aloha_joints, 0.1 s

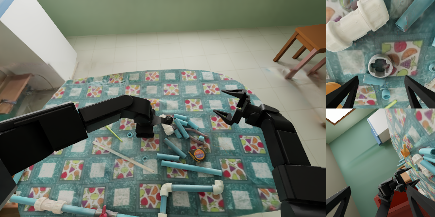R joints -6 16 -5 -76 -113 -24 68, 532 -193 164, 47 88 -7, -49 19 -85, 88. L joints 39 -26 -76 79 34 -36 -67, 463 102 59, 0 -2 -100, -100 4 0, 71. Torso joints 0. Base. Camera 219 21 654, 50 2 -86, 0 -100 -3
[0.686, -0.453, -1.318, 1.377, 0.586, -0.636, -1.166, 0.71, -0.099, 0.281, -0.086, -1.327, -1.975, -0.422, 1.184, 0.88, 0.000, 0.000, 0.000, 0.000]

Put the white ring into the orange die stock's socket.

[0.686, -0.448, -1.321, 1.359, 0.577, -0.638, -1.157, 0.71, -0.099, 0.281, -0.086, -1.327, -1.975, -0.422, 1.184, 0.88, 0.000, 0.000, 0.000, -0.001]
